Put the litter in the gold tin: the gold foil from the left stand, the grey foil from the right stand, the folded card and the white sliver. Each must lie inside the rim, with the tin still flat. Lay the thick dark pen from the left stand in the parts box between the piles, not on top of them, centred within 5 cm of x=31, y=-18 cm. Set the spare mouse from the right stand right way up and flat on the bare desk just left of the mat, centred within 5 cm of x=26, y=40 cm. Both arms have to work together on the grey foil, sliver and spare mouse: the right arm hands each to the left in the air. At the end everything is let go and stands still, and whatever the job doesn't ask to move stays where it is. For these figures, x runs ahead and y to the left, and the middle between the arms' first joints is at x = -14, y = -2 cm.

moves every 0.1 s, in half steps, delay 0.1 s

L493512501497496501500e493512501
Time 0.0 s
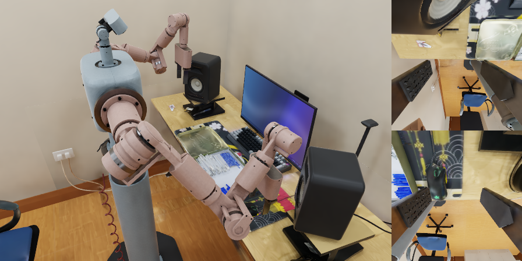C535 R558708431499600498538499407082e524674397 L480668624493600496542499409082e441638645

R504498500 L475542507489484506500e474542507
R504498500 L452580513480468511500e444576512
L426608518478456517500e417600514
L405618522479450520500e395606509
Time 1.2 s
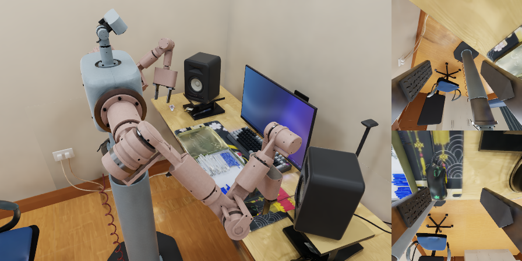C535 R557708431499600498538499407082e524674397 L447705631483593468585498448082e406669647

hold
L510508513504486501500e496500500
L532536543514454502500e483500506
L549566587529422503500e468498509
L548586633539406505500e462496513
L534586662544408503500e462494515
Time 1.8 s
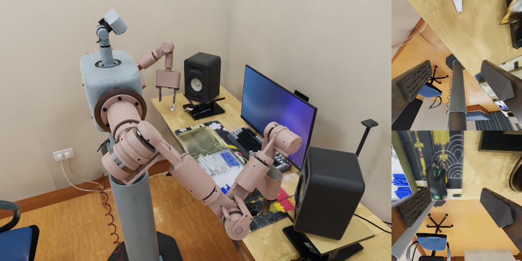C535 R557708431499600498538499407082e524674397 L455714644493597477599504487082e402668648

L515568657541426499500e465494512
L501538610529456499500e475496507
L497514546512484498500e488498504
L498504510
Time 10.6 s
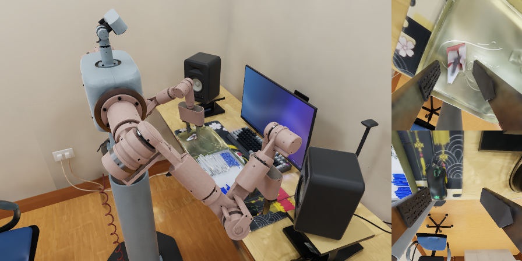C535 R557708431499600498538499407082e524674397 L496731580507599512583500445053e436689591

L502492501
Le501496513
Le501496513
hold
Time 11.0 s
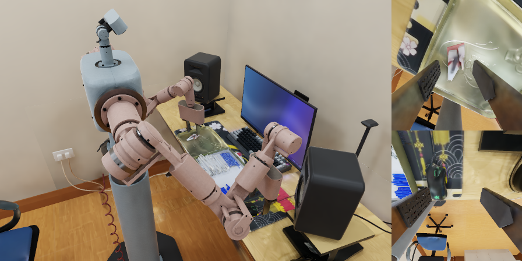C535 R557708431499600498538499407082e524674397 L496729580507599511584500445053e437688592

hold
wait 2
L500502504503500499500e497502503
L503502520511498494500e491508501
L503500540522496489500e481514499
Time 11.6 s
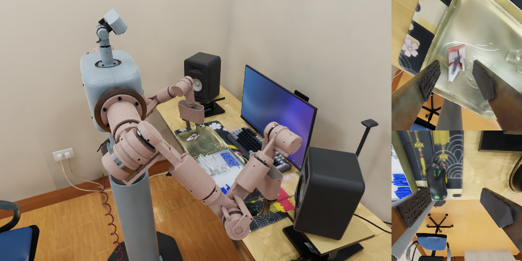C535 R557708431499600498538499407082e524674397 L496729582508599514584501445053e437688592

L503498551528496485500e475518497
L504490555531496482500e471520497
L501484552533496481500e469520496
L500480543529498481500e472518495
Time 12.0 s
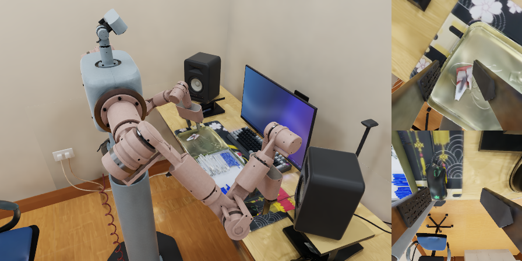C535 R557708431499600498538499407082e524674397 L497726593520591537586502449053e432692592

L498480532523500486500e475514497
L497488518514498493500e486508498
L498496506e494504498
hold
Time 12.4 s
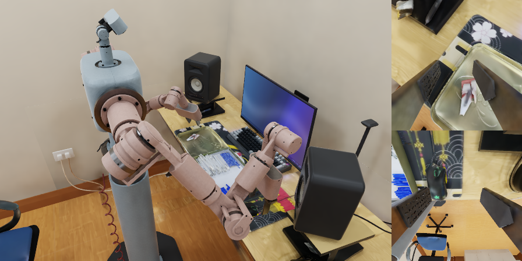C535 R557708431499600498538499407082e524674397 L497724598526585546586501449053e428694591

hold
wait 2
L501504509501500498500e491504505
L501512530506496491500e473512513
L498522558514492486500e450522523
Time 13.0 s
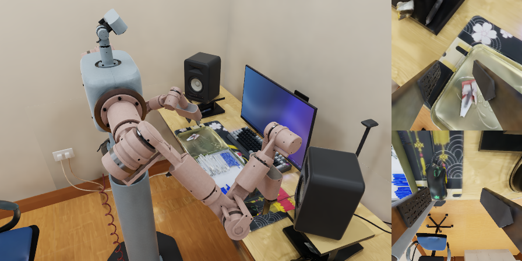C535 R557708431499600498538499407082e524674397 L497724599527584547586500450053e426695592

L495528582523494481500e427528531
L489524597529496477500e408528536
L483516601535502477500e397526541
L480504591539508479500e393518541
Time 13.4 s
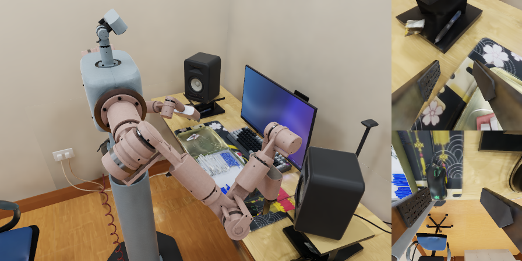C535 R557708431499600498538499407082e524674397 L497728616538569561588495452053e412700598

L481496574538514481500e394510539
L483490553536520484500e402504536
L485488533532522489500e414498532
L488490514524520494500e436496524
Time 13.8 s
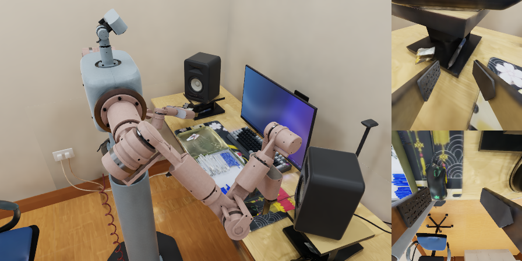C535 R557708431499600498538499407082e524674397 L495726629554545571581496441053e392702605

L492494503514512497500e462496515
L497498501504504500500e485498505
hold
hold
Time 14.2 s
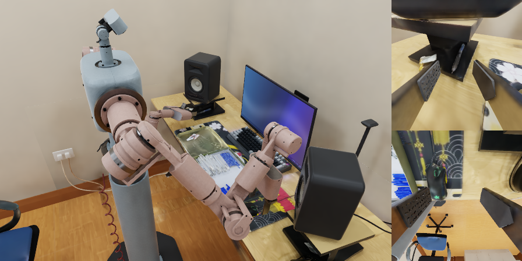C535 R557708431499600498538499407082e524674397 L494725630559538571577500436053e385701608

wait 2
L513508512503504497500e499496513
L540524540510508491500e505486536
L556542565513512490500e509478553
L544536563510510496500e507480546
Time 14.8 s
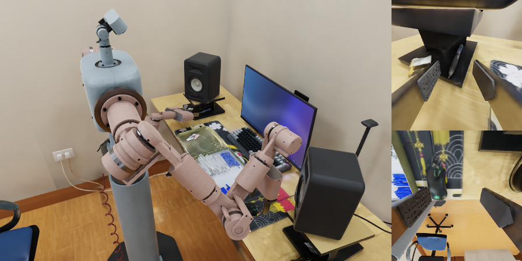C535 R557708431499600498538499407082e524674397 L499729635564533569574499433053e385700611

L516516535506504500500e504490523
L503502510
hold
hold
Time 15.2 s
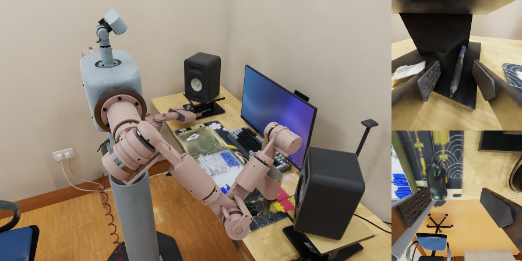C535 R557708431499600498538499407082e524674397 L503732641566530569572501431053e386698616

hold
L500500500500500500460
L500500500500500500460
L502500501500500500475
L500500500500500500488
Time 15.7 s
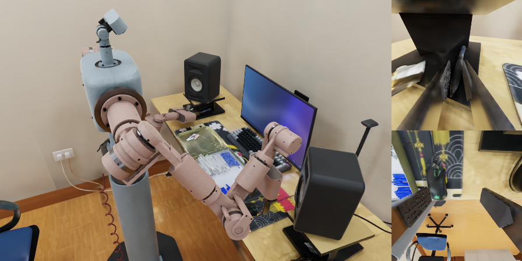C535 R557708431499600498538499407082e524674397 L503732641566530569572501430016e386698616

L500500500500500500494
L500502500500500500494
L500502500500500500494
L490482487e492502499
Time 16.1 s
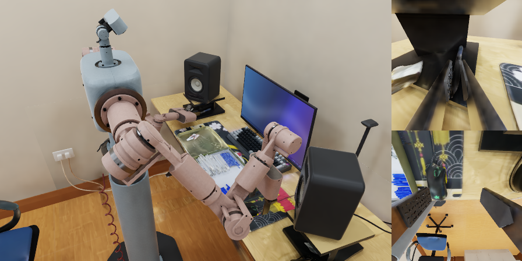C535 R557708431499600498538499407082e524674397 L503732640567530568571500430013e386698616

L470446467e477504493
L462438465e473504491
L480470481e484502496
L494494493
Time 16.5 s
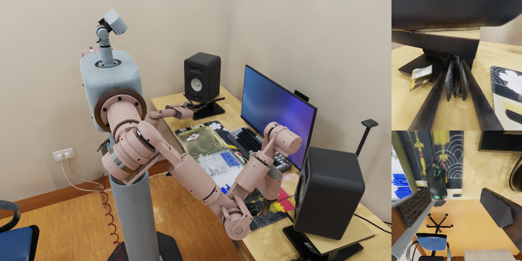C535 R557708431499600498538499407082e524674397 L499723636567530568572500430011e383698615

hold
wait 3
L514506471496506500491e503506488
L550516397481520499491e513518456
L592514298465538495491e527532412
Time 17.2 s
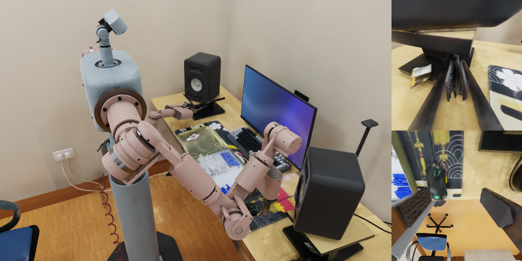C535 R557708431499600498538499407082e524674397 L500724631569532565569499428011e384699612

L621480217454550486491e541536376
L627422174449558477491e550530354
L574434301468534483491e530514409
L561400317470530477491e531506411
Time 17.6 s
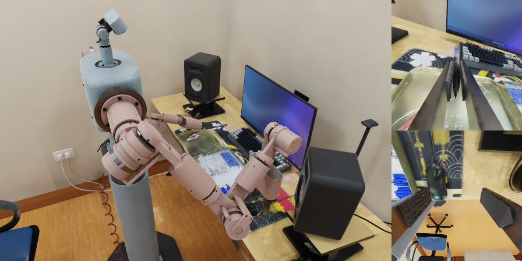C535 R557708431499600498538499407082e524674397 L522717577589537527539470413011e391705590

L569348280467540469491e540500389
L560322287465540464491e543494388
L531374379477522476491e527492429
L512448455491508490491e512496470
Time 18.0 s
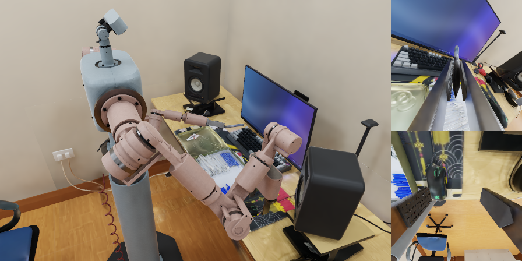C535 R557708431499600498538499407082e524674397 L534689539598521497509447415011e398705572

L503488493
hold
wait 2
L506518481496504505491e507498494
L519566437491512516491e520494487
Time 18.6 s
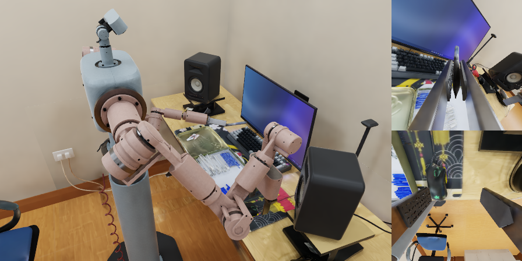C535 R557708431499600498538499407082e524674397 L534686536598519495506445417011e400704568

L528620388484522530491e538490476
L524648361478526539491e549486470
L512646363477524542491e551482469
L501622386479518537491e547482474
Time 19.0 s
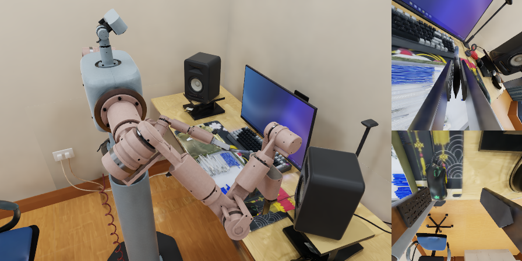C535 R557708431499600498538499407082e524674397 L538711513589539477508437423011e406703564

L497574428486510524491e530488484
L499528470494504509491e514494493
L500504494
hold
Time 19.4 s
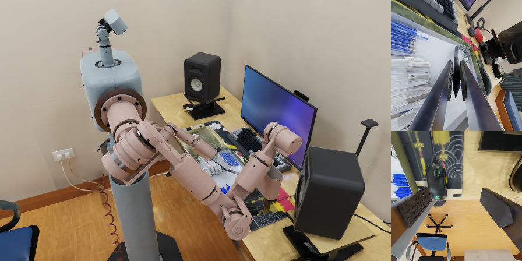C535 R557708431499600498538499407082e524674397 L538725500581549467512432428011e411700561

hold
hold
L502502501500500500520
L500508500500500500520
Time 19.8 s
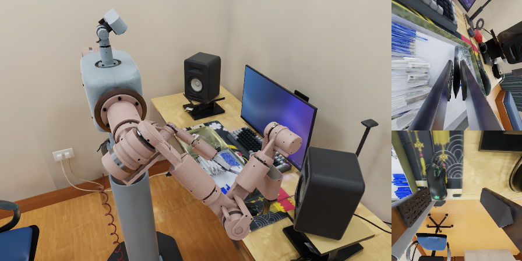C535 R557708431499600498538499407082e524674397 L538725500581549467512432428015e411700561

L500498500500500500510
L500490500
L500480500500500500534e514498512
L500474500500500500534e516498513
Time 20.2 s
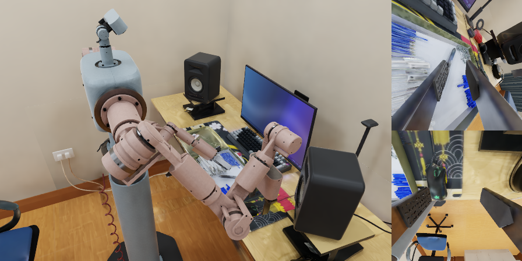C535 R557708431499600498538499407082e524674397 L538724500581548467512431428041e412700562

L502470501500502500511
L501480498
L500494500
hold
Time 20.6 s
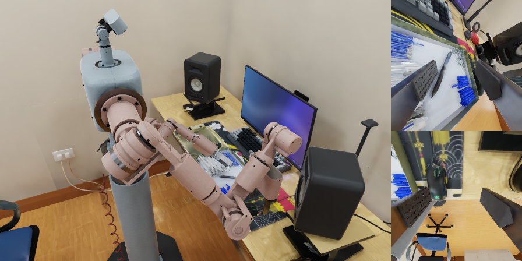C535 R557708431499600498538499407082e524674397 L538719500581548466512431429063e414700563

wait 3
L501502520504496500500e497502501
L502500576515486500500e491506516
L500494649527472498500e484510539
L493482711533458494500e479514558
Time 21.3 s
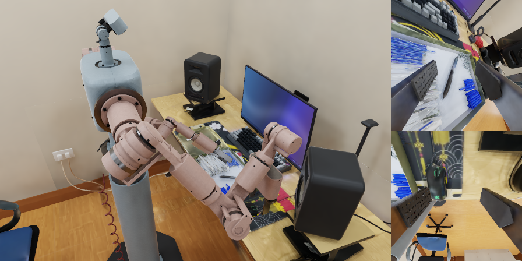C535 R557708431499600498538499407082e524674397 L538719510583550476516437424063e413701566

L479462746536450491500e473514567
L461442752535448488500e472512569
L449432729529448488500e475508563
L446436683520456489500e481504553
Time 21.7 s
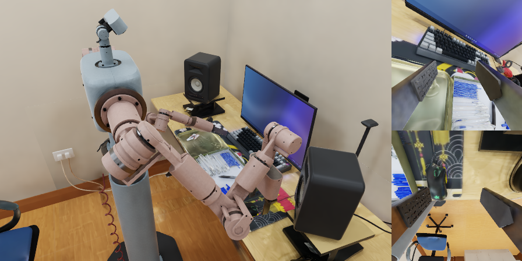C535 R557708431499600498538499407082e524674397 L533710559587545519541453422063e408703578

L462456612512474492500e488502534
L485482543506490496500e494500515
L496496509
hold
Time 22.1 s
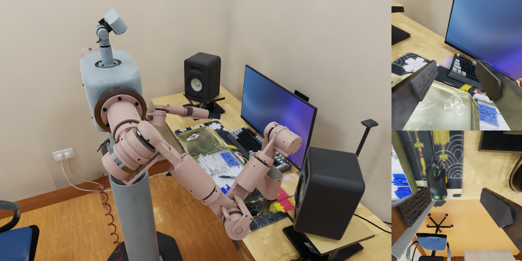C535 R557708431499600498538499407082e524674397 L527703579584539536552457426063e406704584

hold
hold
L483532543506490507500e488502514
L429596650526466517500e456504551
L355634763550442525500e418500590
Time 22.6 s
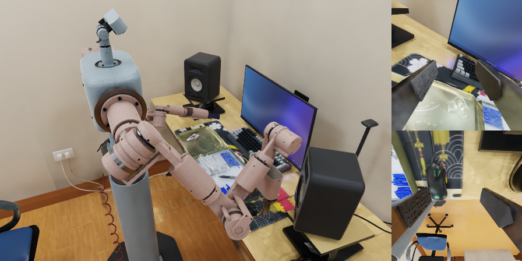C535 R557708431499600498538499407082e524674397 L524707587581540543558461428063e404704587

L392586683538462518500e442498563
L373550686544462513500e439490566
L341526723556456510500e429482579
L359508685551466512500e438482568
